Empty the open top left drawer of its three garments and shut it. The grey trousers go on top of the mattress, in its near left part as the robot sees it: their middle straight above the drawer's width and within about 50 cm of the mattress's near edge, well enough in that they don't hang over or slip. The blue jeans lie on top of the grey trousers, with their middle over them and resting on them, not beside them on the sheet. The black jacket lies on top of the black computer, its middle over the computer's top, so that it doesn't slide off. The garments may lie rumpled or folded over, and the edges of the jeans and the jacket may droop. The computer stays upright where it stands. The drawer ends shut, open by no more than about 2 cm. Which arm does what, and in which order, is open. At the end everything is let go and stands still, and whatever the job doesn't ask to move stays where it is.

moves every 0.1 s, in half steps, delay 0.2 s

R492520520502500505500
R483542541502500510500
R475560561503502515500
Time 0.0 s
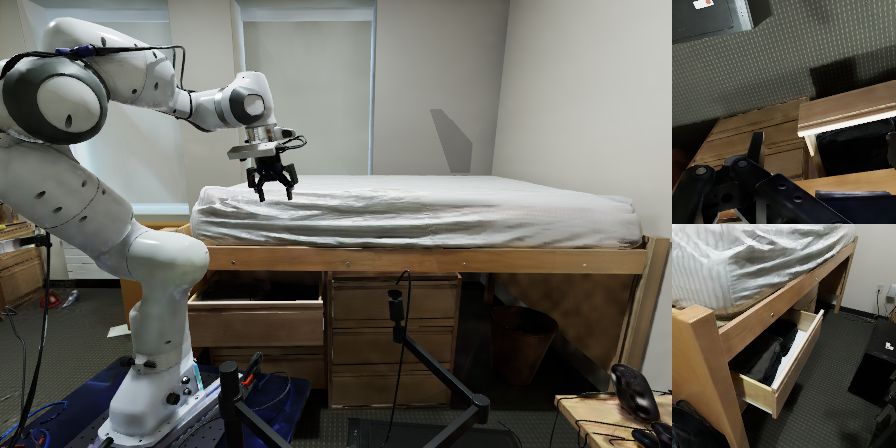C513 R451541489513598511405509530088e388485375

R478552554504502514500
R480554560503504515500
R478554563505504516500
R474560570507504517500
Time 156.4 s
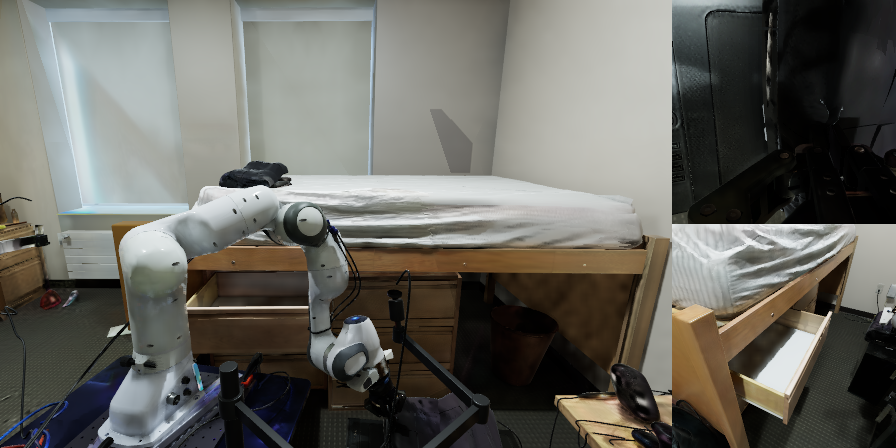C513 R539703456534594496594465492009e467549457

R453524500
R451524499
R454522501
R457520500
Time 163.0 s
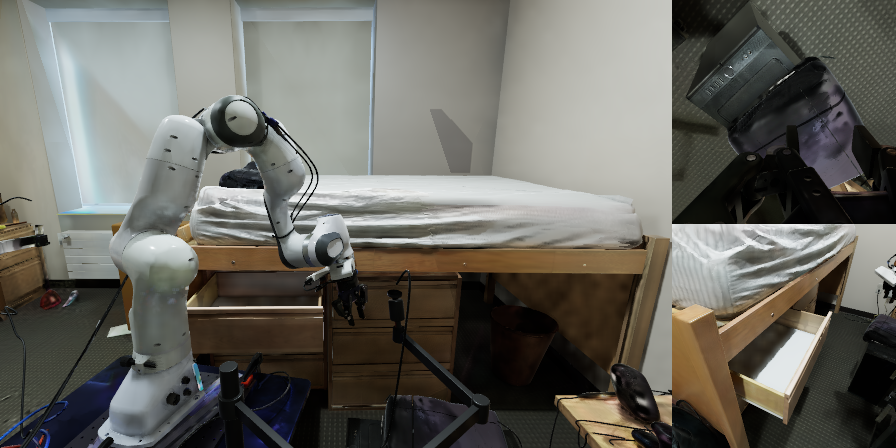C513 R510630488524597498569484571043e429487443

R385418539483452502500
R396440529481452497500
R408460519481452492491
R416474514481452490491
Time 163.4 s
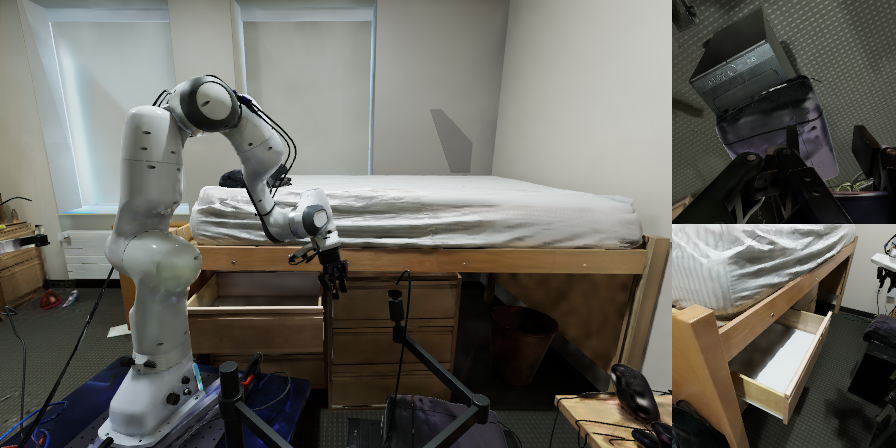C513 R496615499525597498548489587043e418480434

R418480513480452487488
R420484514480452487495
R416486517481454485491
R416488517481454485495
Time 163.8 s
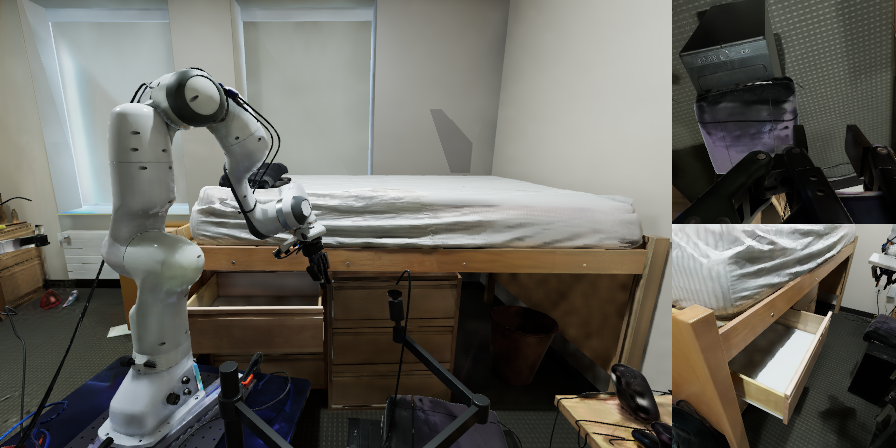C513 R485611504533594499522494597029e413477430

R415492519482456483491
R415496519482456483495
R415498519483458482490
R415500519484458483495
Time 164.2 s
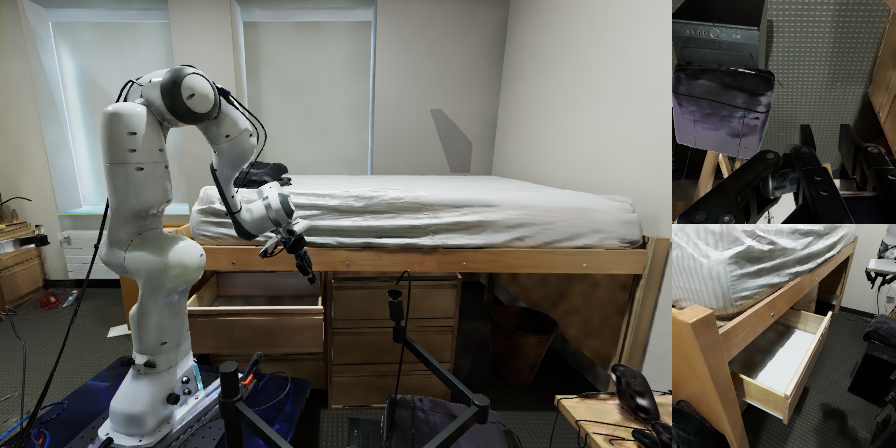C513 R473610510541591501494501600019e409476428

R418502518484458483491
R421504517484458483495
R424508516483458480491
R425510517483456480495
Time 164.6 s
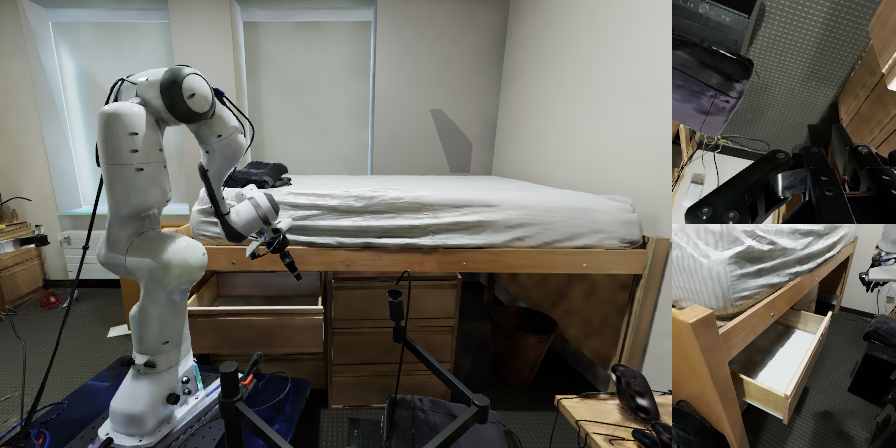C513 R461610515547588506469510595009e406476428

R426516515485456481492
R429520515486456479500
R437524512485458476500
R442530512484460474500
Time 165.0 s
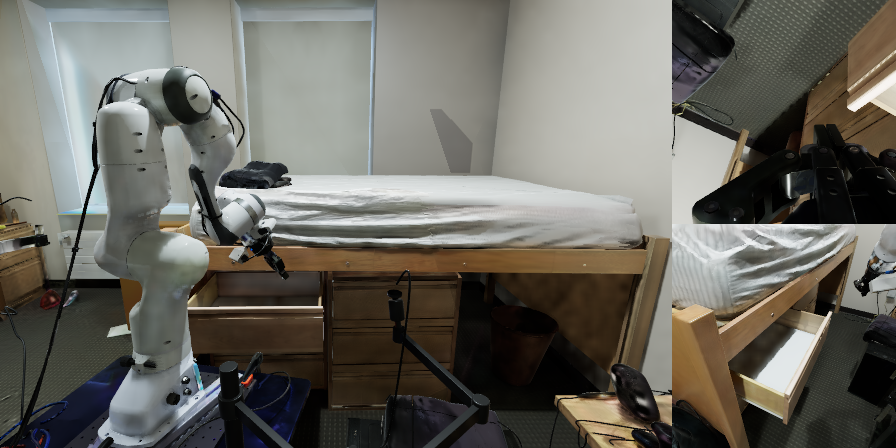C513 R449612520553584514447520582000e404476429

R446534512483462473500
R448538513483462473500
R448540513483462473500
R450542514485462472500
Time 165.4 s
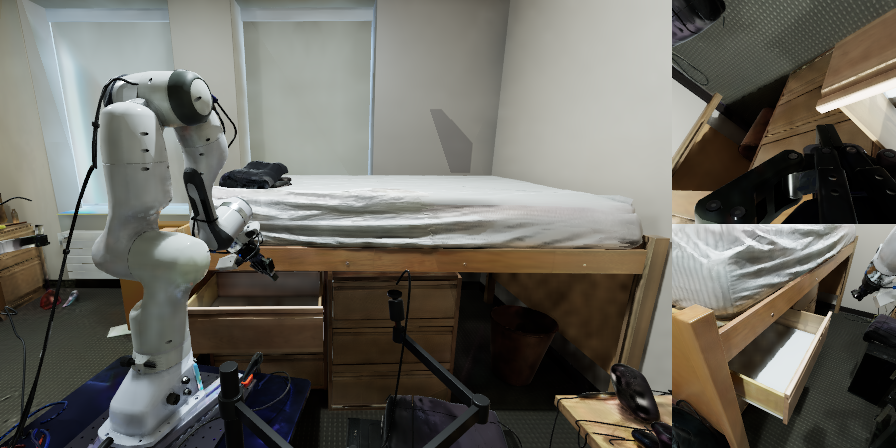C513 R440615522559578521432534565000e402477432

R450546514485460472500
R449548516485460472500
R450550514485460472500
R451552515485460472500
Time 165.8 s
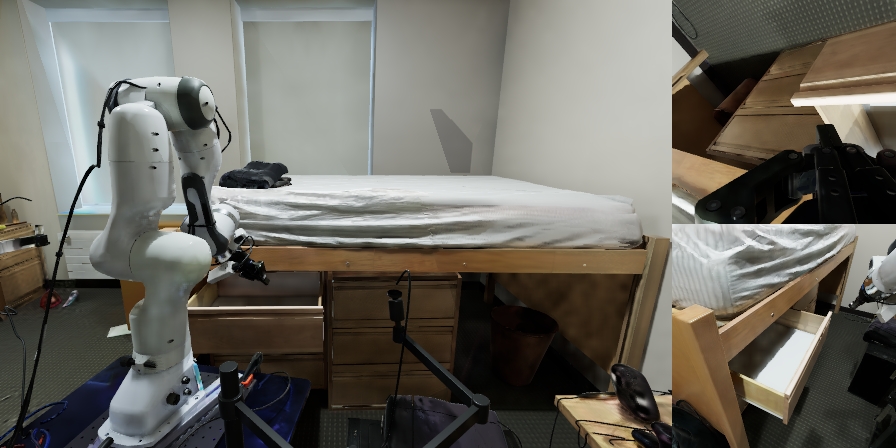C513 R433620524564571529425549544000e401478438

R450552517487460473500
R450554517487460473500
R451554520487458473500
R451556520485458472500
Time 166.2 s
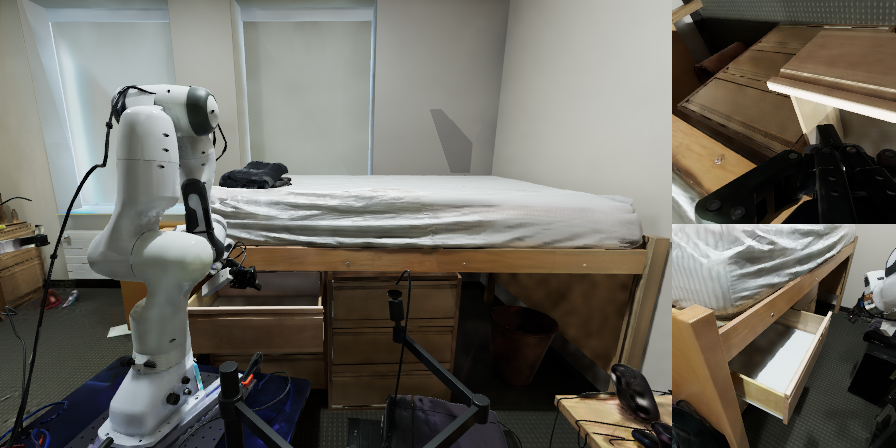C513 R425626526565565539425562522000e400481446

R452558522485458472500
R454558523484458471500
R456562524492462477500
R457564525499464481500
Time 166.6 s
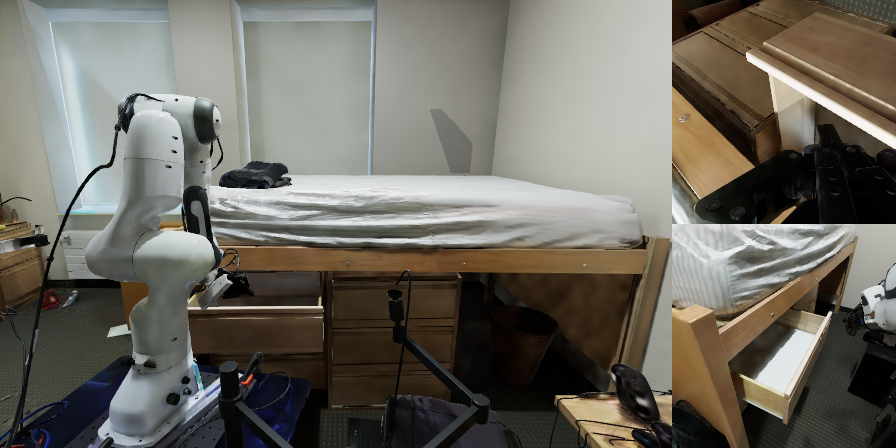C513 R418632528563559550431572501000e398485454

R461568527517474493500
R461572527533484506500
R462578525545490517500
R462584525549494523500
